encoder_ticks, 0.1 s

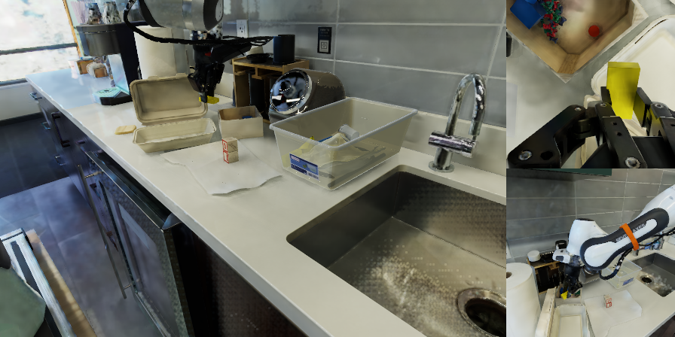R joints -9 43 41 -96 -24 138 -64, 635 351 128, 8 24 -97, -97 -19 -12, 27. Camera 77 -441 370, 60 65 -46, 72 -70 -5
1949,2534,2518,959,1780,3621,1317,27

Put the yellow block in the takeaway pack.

1964,2400,2492,749,1845,3758,1632,0
